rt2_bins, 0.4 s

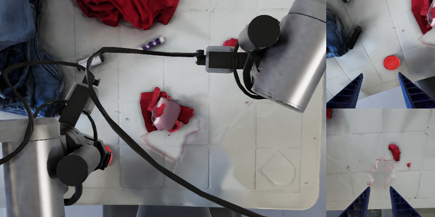R 347 -175 91, 0 0 -100, 100 -2 0, 36. L 193 157 102, -1 0 -100, -34 -94 0, 64. Camera 311 -4 838, -7 1 -100, 1 -100 -1

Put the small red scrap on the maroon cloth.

0 139 141 123 128 128 166 167 115 164 132 128 128 128 94
